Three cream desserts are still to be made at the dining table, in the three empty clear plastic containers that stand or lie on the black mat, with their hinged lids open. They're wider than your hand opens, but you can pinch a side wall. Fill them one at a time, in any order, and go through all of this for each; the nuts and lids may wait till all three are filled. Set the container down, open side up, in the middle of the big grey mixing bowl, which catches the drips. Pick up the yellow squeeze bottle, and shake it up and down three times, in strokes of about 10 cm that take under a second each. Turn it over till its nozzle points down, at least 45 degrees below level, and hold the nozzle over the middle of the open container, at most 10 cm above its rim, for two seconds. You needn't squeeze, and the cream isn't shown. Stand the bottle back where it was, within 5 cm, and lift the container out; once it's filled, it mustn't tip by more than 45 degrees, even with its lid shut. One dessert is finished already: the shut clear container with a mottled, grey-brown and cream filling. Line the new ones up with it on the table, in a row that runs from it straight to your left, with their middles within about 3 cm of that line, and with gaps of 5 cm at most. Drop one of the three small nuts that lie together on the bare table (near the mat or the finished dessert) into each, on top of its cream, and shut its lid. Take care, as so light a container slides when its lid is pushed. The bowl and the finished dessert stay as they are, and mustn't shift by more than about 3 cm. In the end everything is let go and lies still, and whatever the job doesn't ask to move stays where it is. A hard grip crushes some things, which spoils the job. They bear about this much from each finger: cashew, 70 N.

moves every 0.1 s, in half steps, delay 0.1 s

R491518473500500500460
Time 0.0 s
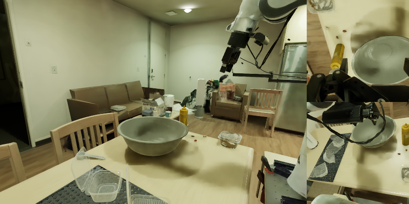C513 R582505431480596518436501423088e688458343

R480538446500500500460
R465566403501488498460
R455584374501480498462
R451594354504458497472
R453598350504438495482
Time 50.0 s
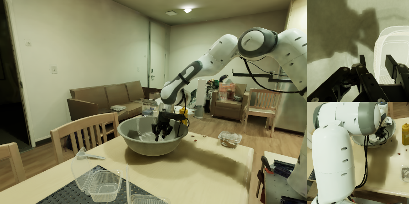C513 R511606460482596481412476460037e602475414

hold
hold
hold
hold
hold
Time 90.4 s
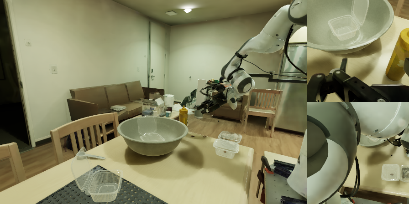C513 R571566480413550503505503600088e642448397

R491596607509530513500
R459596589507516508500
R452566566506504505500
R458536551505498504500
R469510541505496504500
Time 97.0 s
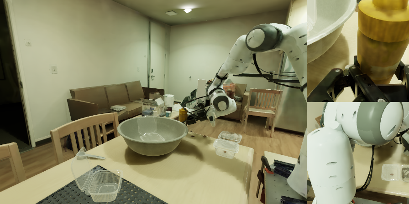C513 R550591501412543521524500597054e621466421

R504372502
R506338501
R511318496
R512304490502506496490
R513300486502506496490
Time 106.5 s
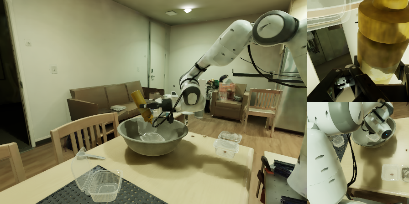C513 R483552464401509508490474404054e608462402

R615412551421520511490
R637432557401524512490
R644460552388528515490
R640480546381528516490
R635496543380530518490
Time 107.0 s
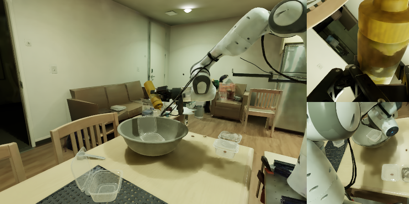C513 R498539476402508518481433428054e619454399

R630502543378530518490
R628508544378530518490
R627510546377530520490
R624522547377530520490
R620532545377530520490
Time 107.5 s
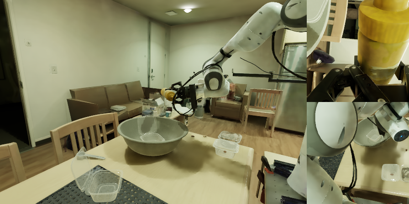C513 R523540489407518531483402508054e630450397

R611552543377532520490
R602570538377532520490
R584590529375532519490
R570608525375532519490
R552634521378530518490
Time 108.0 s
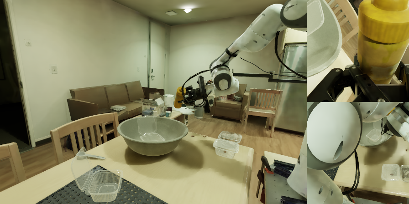C513 R543550498411532532504435576054e633450399

R540652519380530518490
R521654517405522516490
R509654513429514514490
R499630511455506511490
R494608508473502509490
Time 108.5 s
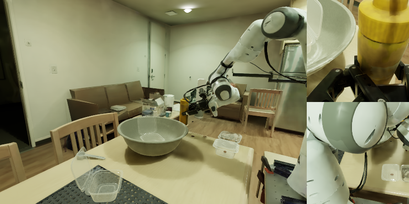C513 R551576501414543526524490597054e627457411

R490576506485500508490
R488554506491500509490
R488534506494500508490
R491524505496498509490
R491514505497498510490
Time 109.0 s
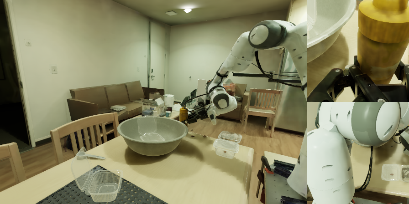C513 R551590501414546523525498597054e622464419

R492506503497498510490
R495502502498498508490
R495500502498500508490
R496500500498500508490
R496500500498500508490
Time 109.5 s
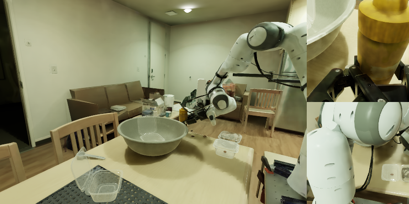C513 R550591502414545522524499597054e622465420

R496502500498498508490
hold
hold
hold
hold
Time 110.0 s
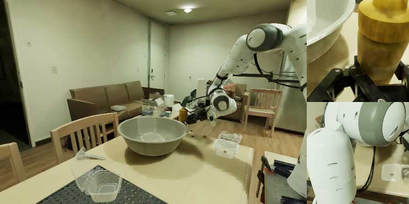C513 R550591502412542522524501597054e622466421

hold
hold
hold
hold
hold
R503500499501500498534
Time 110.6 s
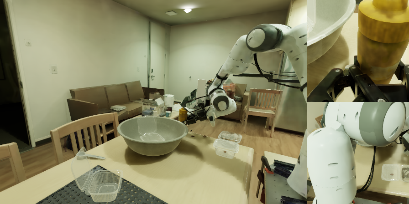C513 R550591502412542522524501597054e622466422

R504500497501500498534
R534486490501500498535
R564472482501500498527
R609446464500494496517
R643422443499486493508
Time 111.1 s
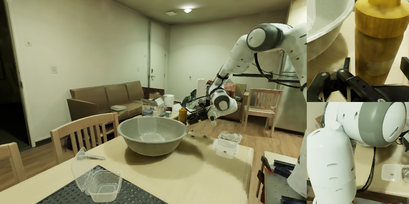C513 R553590502412543521523499597084e624465420

R636404412499468484500
R613396386498452477500
R555400360502432468500
R507410343508418461500
R464428340515410456500
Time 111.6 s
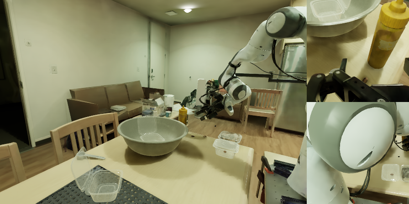C513 R573578491415553502499494600088e636454411

R437446345522406455500
R413458358529404459500
R402464377536404462500
R388470415543406470500
R375474446548406474500
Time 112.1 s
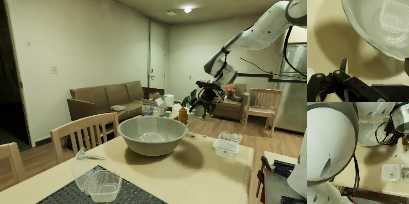C513 R560567461447577464431486571088e636448396

R367484495551406482500
R359496534554404490500
R359524563554402499500
R358550578551398505500
R368594567546406511500
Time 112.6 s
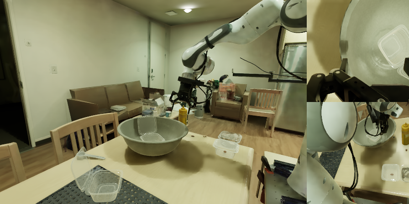C513 R536562458476592469403478511088e626452397

R375628552540414515500
R402642528528438511500
R426640511519460507500
R454594509512478503500
R471550510508488502500
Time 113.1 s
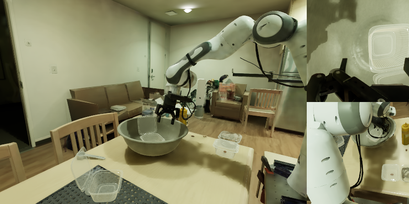C513 R519584462481596477410474465088e610463407

R481514511507494503500
R486496511507496503500
R489494508506498501500
R493496505
R494500504
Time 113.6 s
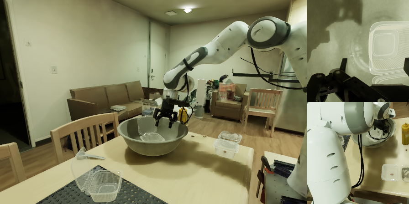C513 R516588463481596478411474462088e607466409

R496502500
hold
hold
R504504502
R504504502
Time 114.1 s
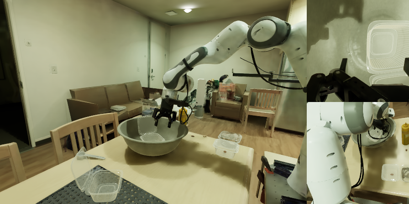C513 R515587463481596480412474460088e607466409

R504504502
hold
hold
hold
hold
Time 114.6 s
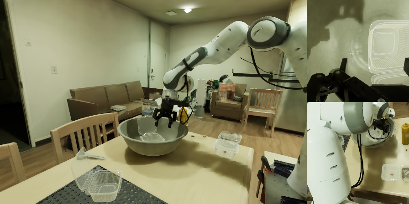C513 R516588464481596480412475461088e607467409

hold
R496520494500500500460
R494542490500500500460
R488570483500500500460
R485588477499500502462
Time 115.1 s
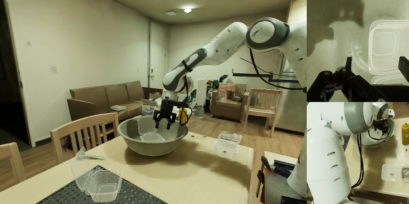C513 R515590463482596480411475461070e606468409

R485584477499500502472
R484570479496500503482
R486548482496500503492
R486530487496500505500
R486512493496500505500
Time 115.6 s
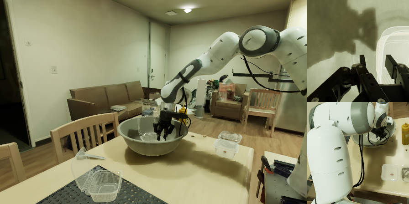C513 R514605460484597481411477460037e601474411

R485502495497500505500
R485496495497500507500
R485496495497500507500
R487496494496500505500
R489496495496500505500
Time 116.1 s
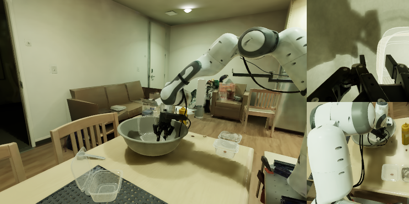C513 R514606460483597482411477460037e600474411

R491496496496500505500
R494498499
hold
hold
hold
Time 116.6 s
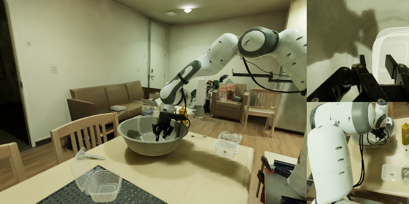C513 R512606459481596480411475461037e600474411

hold
hold
hold
hold
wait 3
R501498498500500500463
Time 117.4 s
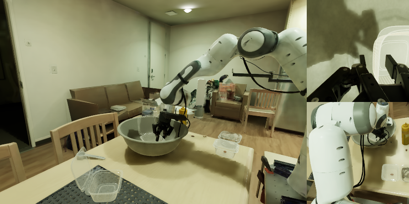C513 R512606460481596480412474461037e600475412

R501498498500500500463
R501498498500500500466
R501498498500500500476
R501498498500500500486
hold
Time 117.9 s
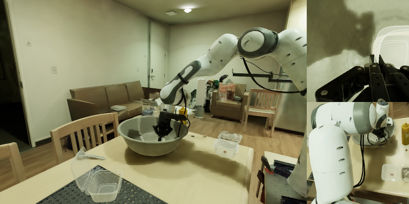C513 R512606460481596480412474461004e601475412

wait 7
R503470499
R503442499
R510392494500490500497
R520354490501482498497
R547334476502456496497
